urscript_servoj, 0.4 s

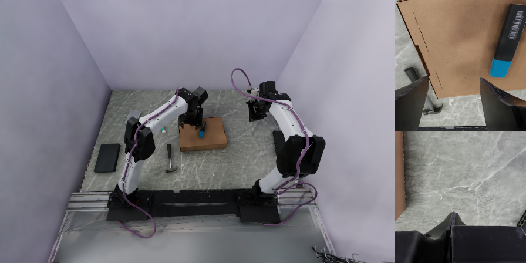R joints -1 95 81 -50 -6 -12, 371 -301 161, 45 11 -89, 22 -98 -1, 0. L joints -41 126 120 -72 -12 -33, 347 22 129, 29 1 -96, -12 -99 -5, 66. Camera -124 5 855, 52 -3 -86, -2 -100 2
servoj([-0.0152, 1.6508, 1.4212, -0.8790, -0.1107, -0.2080]) # right
rq_move(255) # right
servoj([-0.7202, 2.1988, 2.0886, -1.2482, -0.2041, -0.5745]) # left
rq_move(68) # left

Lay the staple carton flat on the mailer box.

servoj([-0.6152, 1.8932, 1.7121, -1.1112, -0.1847, -0.6179]) # left
rq_move(64) # left
